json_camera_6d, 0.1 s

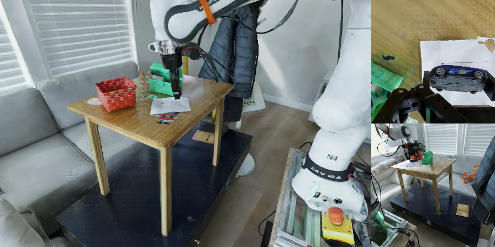R -33 -121 825, 13 81 57, 4 57 -82, 68. Camera 369, 0 -86 -52
{"arm": {"position": [-0.033, -0.121, 0.825], "rotation": [0.991, -0.126, -0.040, 0.040, 0.572, -0.819], "gripper": 0.068}}

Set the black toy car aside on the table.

{"arm": {"position": [0.008, -0.137, 0.846], "rotation": [0.883, -0.456, 0.115, 0.370, 0.522, -0.769], "gripper": 0.028}}
